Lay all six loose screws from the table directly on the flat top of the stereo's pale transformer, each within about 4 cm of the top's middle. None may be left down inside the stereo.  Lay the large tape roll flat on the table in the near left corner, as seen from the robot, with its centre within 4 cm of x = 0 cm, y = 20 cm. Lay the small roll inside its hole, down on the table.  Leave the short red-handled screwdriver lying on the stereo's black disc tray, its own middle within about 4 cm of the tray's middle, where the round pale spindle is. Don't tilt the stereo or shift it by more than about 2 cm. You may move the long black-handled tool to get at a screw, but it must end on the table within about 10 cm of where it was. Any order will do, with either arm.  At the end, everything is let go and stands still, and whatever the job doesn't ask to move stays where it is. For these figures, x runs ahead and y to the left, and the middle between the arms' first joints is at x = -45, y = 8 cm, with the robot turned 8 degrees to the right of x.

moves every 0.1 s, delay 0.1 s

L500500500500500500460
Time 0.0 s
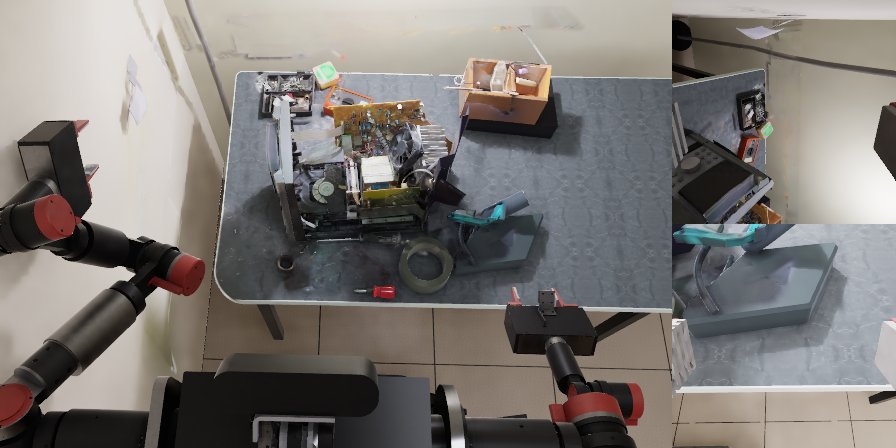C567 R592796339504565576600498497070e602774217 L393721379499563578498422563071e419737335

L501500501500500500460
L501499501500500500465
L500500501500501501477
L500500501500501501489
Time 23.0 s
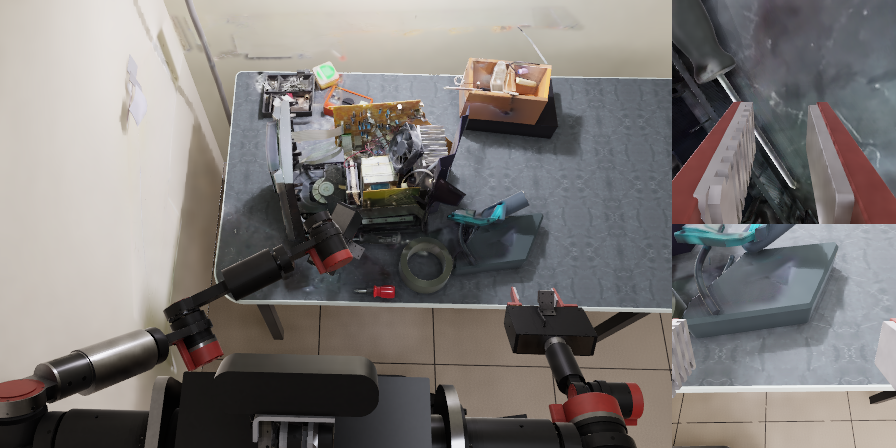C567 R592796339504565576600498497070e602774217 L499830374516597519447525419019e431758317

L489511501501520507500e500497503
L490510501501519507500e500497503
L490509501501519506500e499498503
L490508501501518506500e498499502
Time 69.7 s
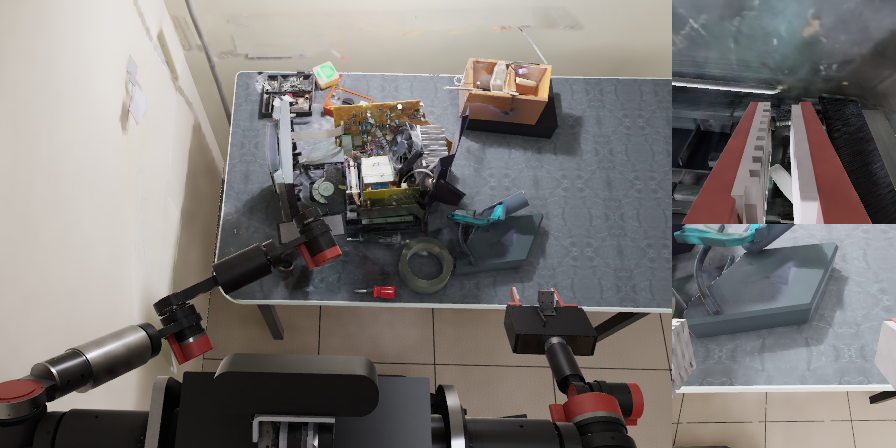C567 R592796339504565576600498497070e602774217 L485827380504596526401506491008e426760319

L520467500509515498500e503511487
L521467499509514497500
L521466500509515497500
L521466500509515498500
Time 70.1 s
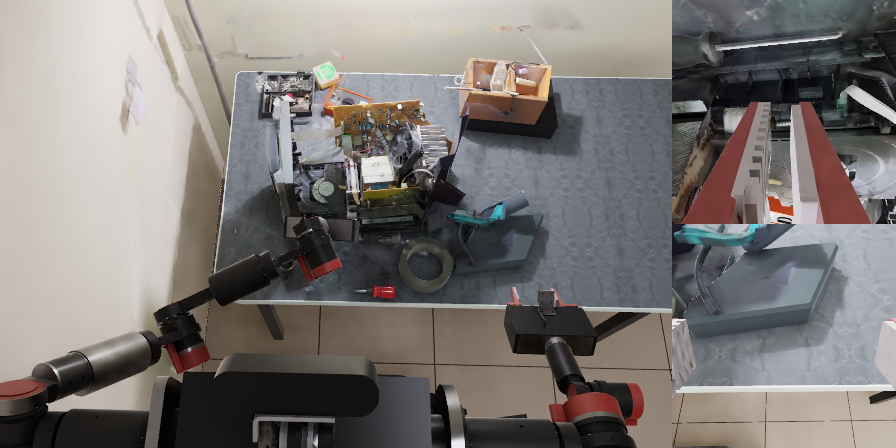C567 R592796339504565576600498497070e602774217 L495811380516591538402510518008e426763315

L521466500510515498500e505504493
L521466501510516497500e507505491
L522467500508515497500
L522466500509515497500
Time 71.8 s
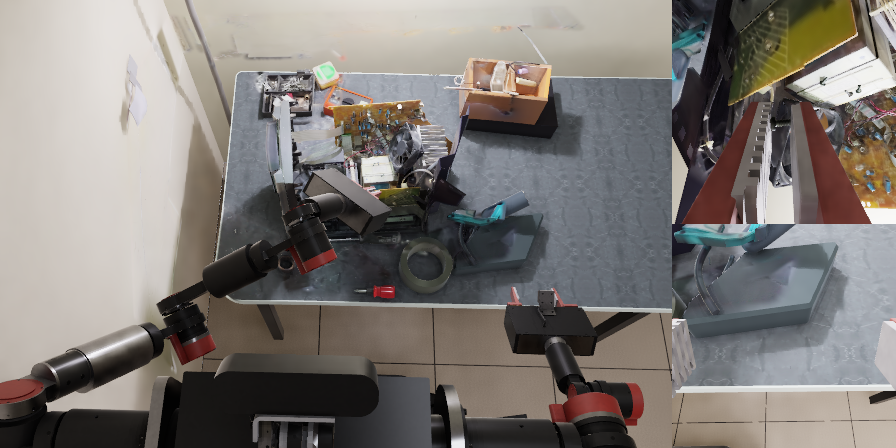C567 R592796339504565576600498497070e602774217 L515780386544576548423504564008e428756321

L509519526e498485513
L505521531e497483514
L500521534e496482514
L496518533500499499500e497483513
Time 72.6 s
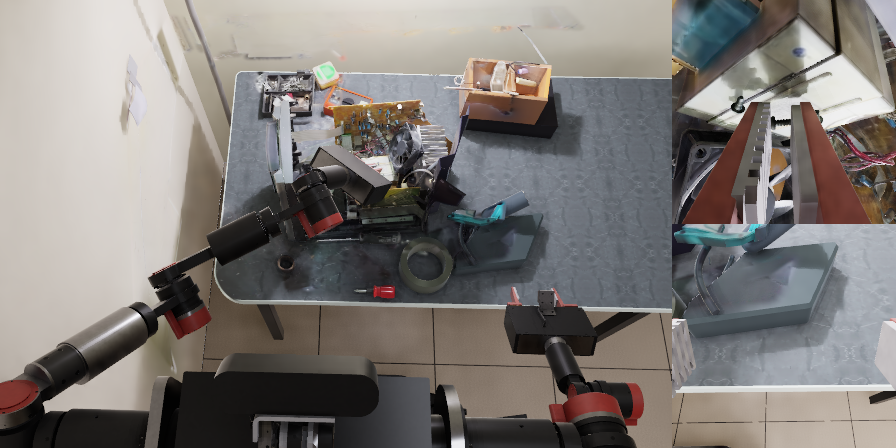C567 R592796339504565576600498497070e602774217 L516793406544576548423504564007e427746328

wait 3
L500502500
L500502500
L500503500
L500503500
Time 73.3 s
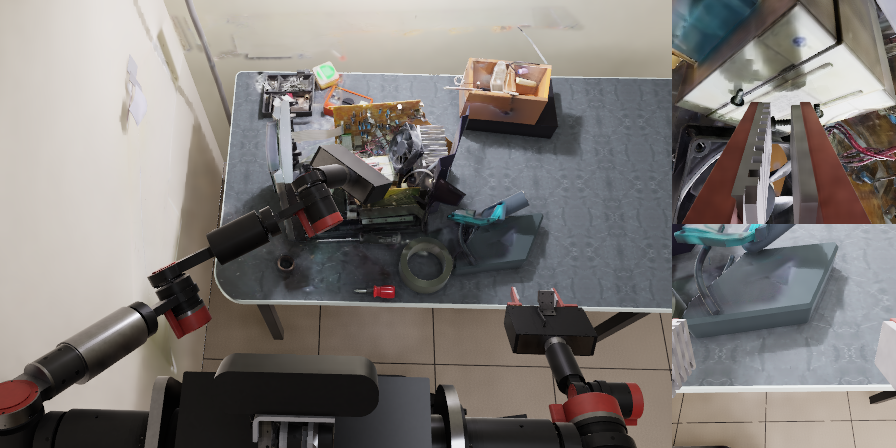C567 R592796339504565576600498497070e602774217 L516793407545576548423504564007e427746328

L500503500
L500502500
L500503500
L500503500
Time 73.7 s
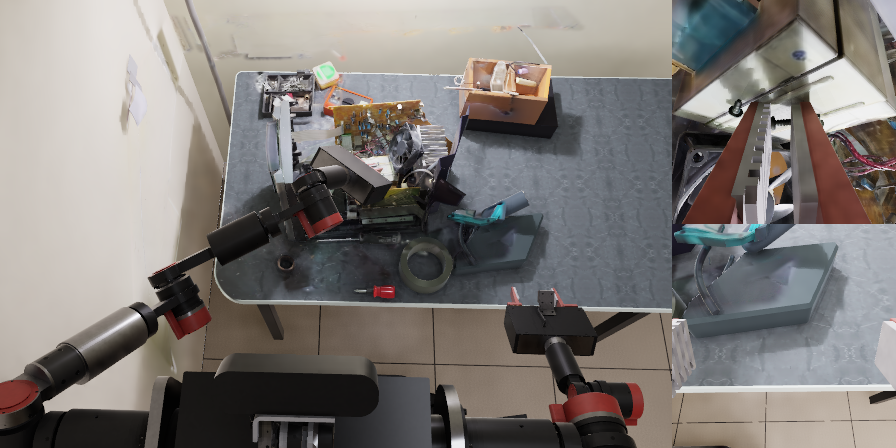C567 R592796339504565576600498497070e602774217 L516795407545576548423504564007e427747328

L500503500
L500502500
L500500500
L500500500
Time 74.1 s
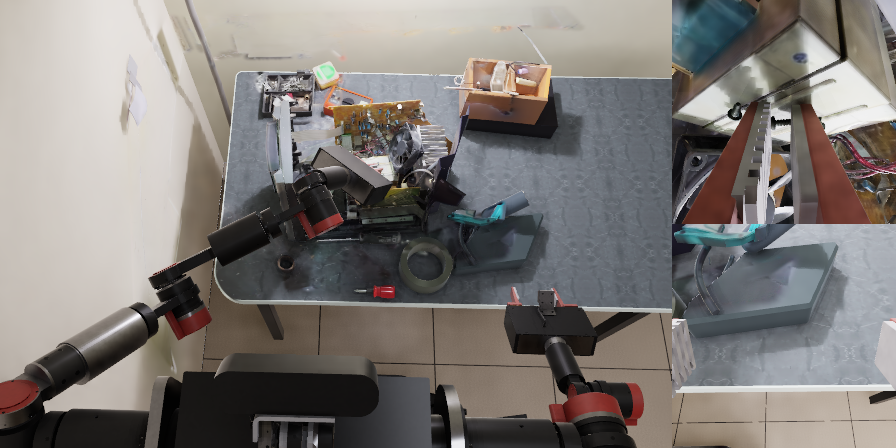C567 R592796339504565576600498497070e602774217 L516795407545575548423504564007e427747328

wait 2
L500500500500500500514
L500500500500500500506
L500496498
L499493497
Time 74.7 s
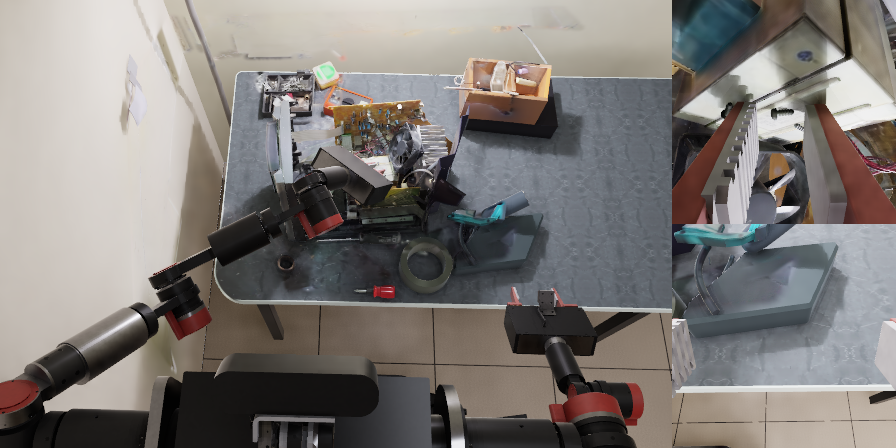C567 R592796339504565576600498497070e602774217 L516794406545575548424504564014e426747328

L498489490500500500540
L498486483500500500540
L496481470499499501535
L494476460497498502523
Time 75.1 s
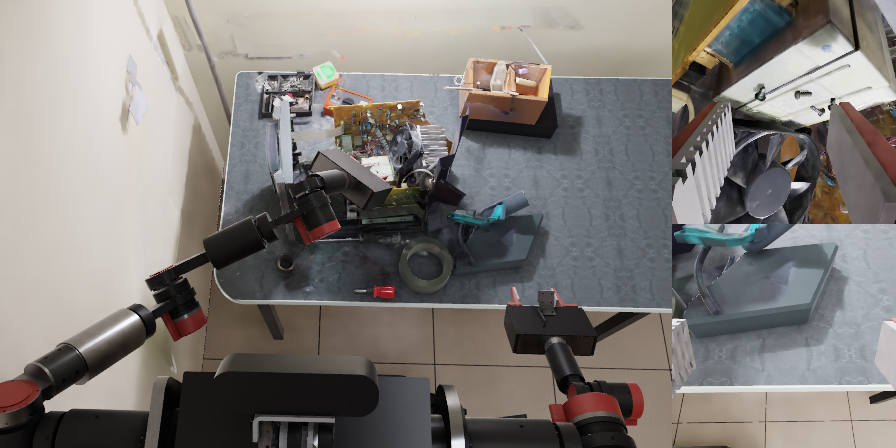C567 R592796339504565576600498497070e602774217 L515788399544576548423504563047e426750327

L494474456495496503511e511512487
L494474455494494503500e521508484
L496473454493494503500
L495473455493494504500
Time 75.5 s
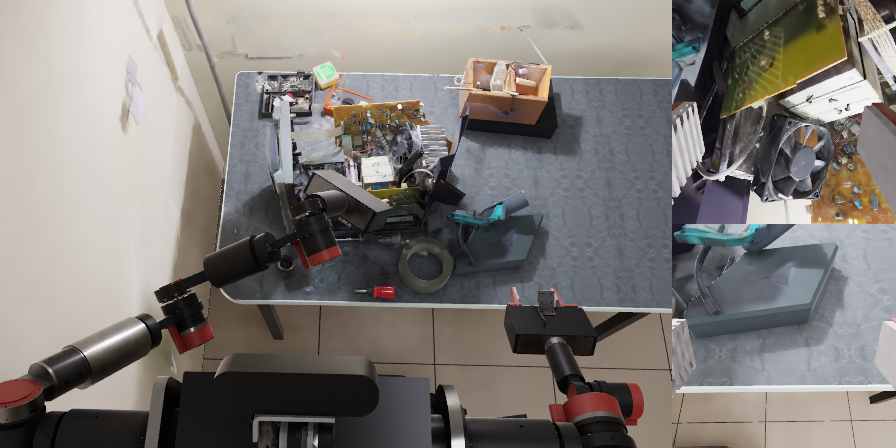C567 R592796339504565576600498497070e602774217 L512778380536582544418506557058e430752323

L495472455494494504500
L495472455494495504500
L498483474496497502500
L500495493
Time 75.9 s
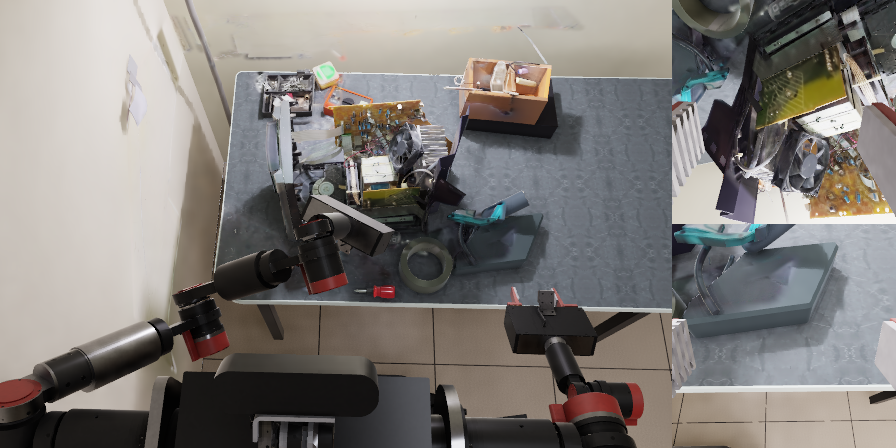C567 R592796339504565576600498497070e602774217 L510767363530587540414506551058e437749320

hold
hold
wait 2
L491519508497497501500e494508498
L465569524490491504500e479529492
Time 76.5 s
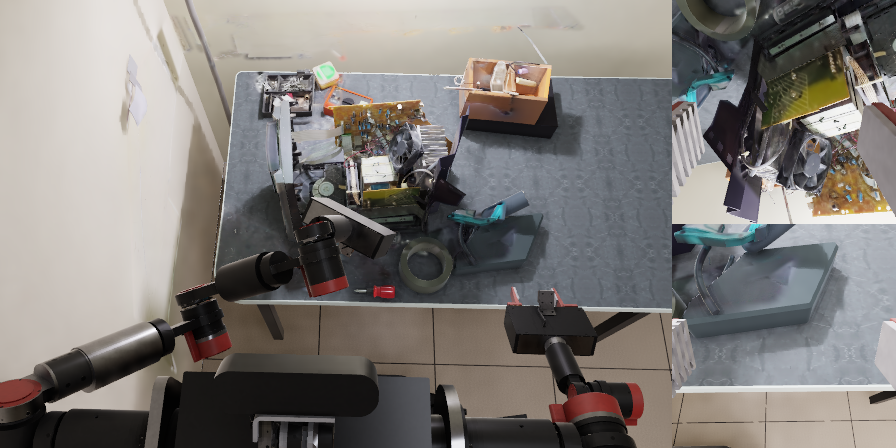C567 R592796339504565576600498497070e602774217 L509770365529588539413507549058e435752319

L430627530483484508500e463550482
L448590516488489506500e474534486
L436598501487489508500e472533481
L415622492485487510500e465539472
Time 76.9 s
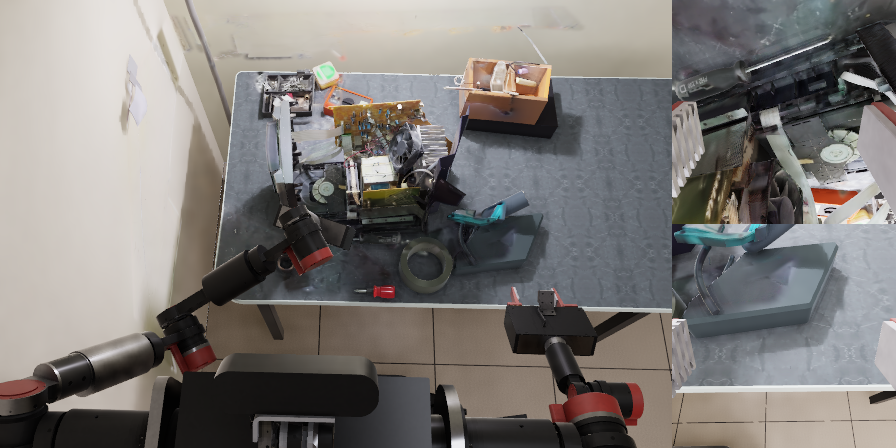C567 R592796339504565576600498497070e602774217 L479820373510597522404504528058e423767312

L437583489489492508500e476526480
L468541490495496504500e488512489
L485520496498498502500e494506495
L492509497
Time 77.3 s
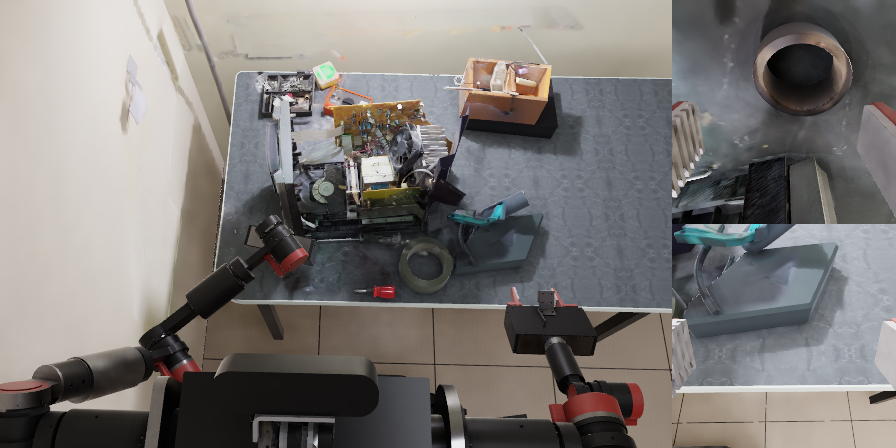C567 R592796339504565576600498497070e602774217 L464839369502599513402499521058e417773307

hold
hold
hold
L501505500e501500499
L502514500e504501497
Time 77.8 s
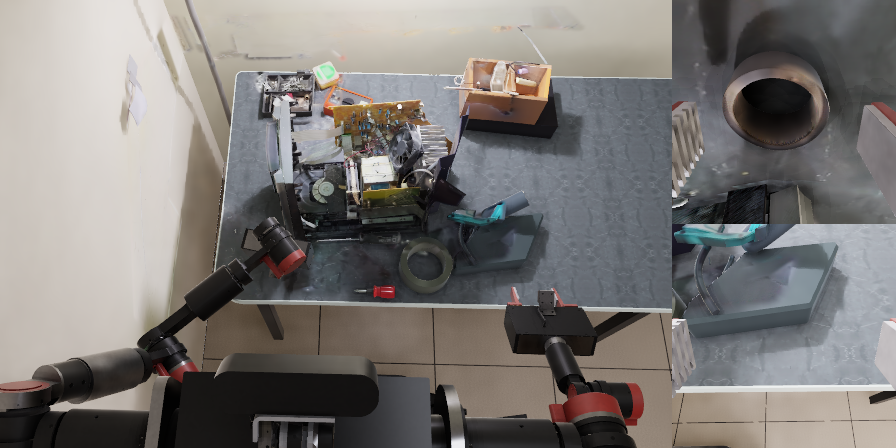C567 R592796339504565576600498497070e602774217 L465839370503599514402500522058e417774307

L502515501e505501496
L501508500e503500498
hold
hold
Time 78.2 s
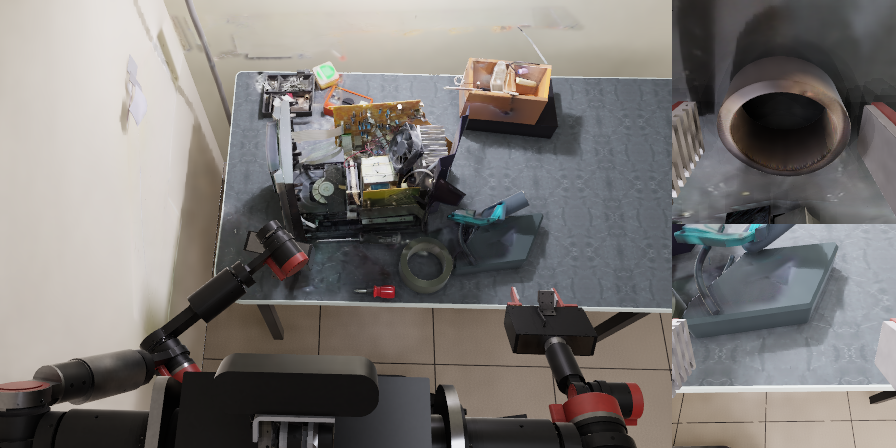C567 R592796339504565576600498497070e602774217 L465843370503599514402500522058e418774306

hold
hold
L500500500500500500467
L500500500500500500467
L500500500500500500476
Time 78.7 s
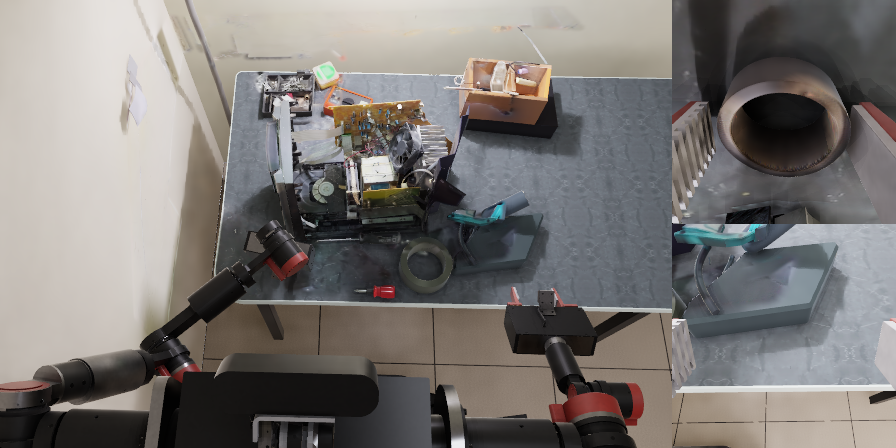C567 R592796339504565576600498497070e602774217 L465843370503599514402500522041e418774306

L500500500500500500485
L500500500500500500485
L500500500500500500485
L500498500
L500495500
L500492500
L500489500
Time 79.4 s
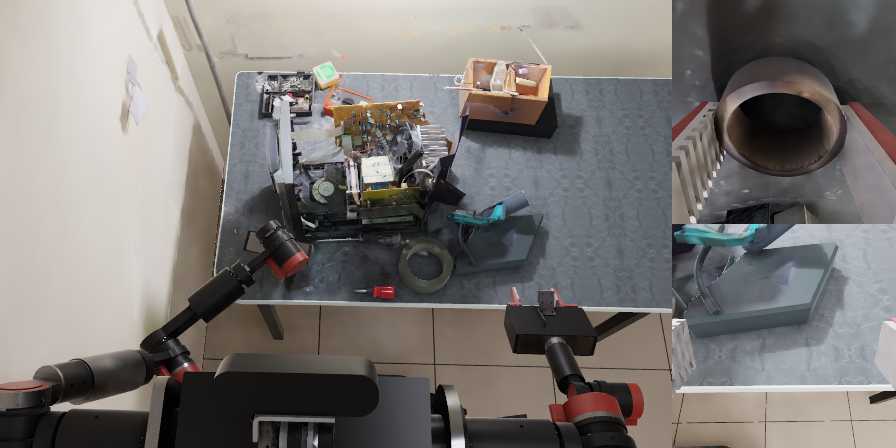C567 R592796339504565576600498497070e602774217 L465842370503599514402499522041e418774306

L500493500
L500498500
hold
hold
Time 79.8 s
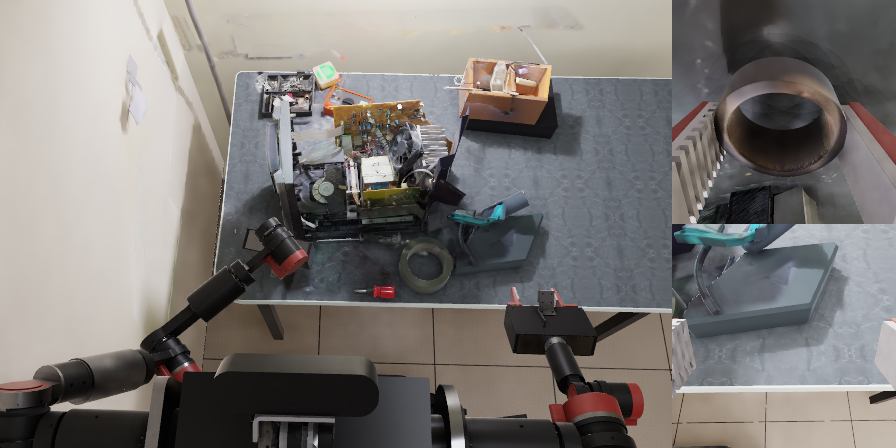C567 R592796339504565576600498497070e602774217 L465840370503599514402500522041e418775304

L492501500500499499490e499504494
L471503498500496499490e498513479
L450508494500492500490e497518467
L452509491499492501490e497515471
L477506493499496501490e499507486
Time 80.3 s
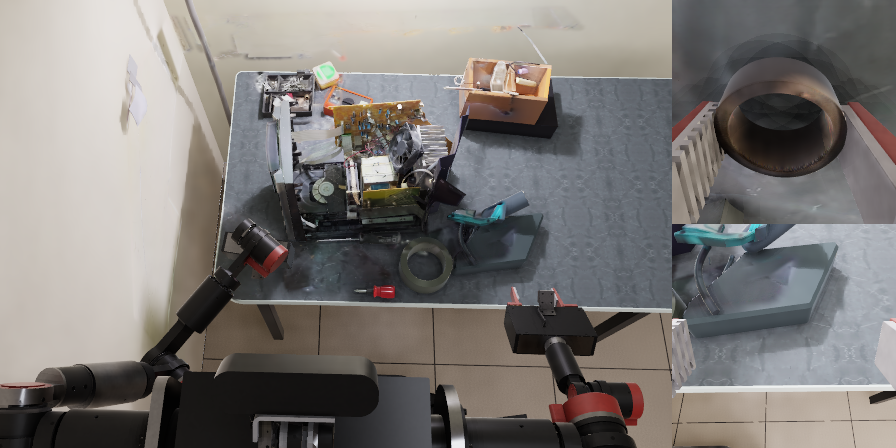C567 R592796339504565576600498497070e602774217 L449842368501599514401500513041e417779298

L496501498
hold
hold
hold
